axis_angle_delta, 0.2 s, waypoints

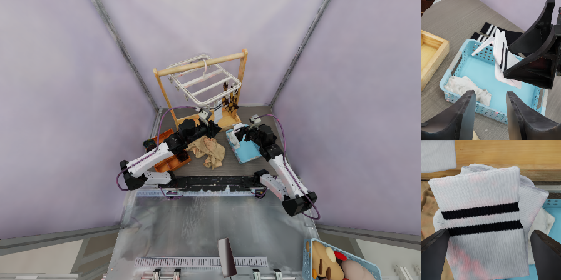R 265 -174 268, 82 49 -31, 45 -87 -20, 72. L 225 -22 386, 61 -79 -12, -76 -62 21, 25. Camera -188 4 950, 50 2 -86, -1 -100 -3

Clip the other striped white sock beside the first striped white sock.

right position: 0.0 2.0 3.2; rotation: 0.27 -0.80 0.54 17.6; gripper: 6.7
left position: 0.5 -2.5 -1.0; rotation: 0.56 0.82 -0.12 12.7; gripper: 2.4
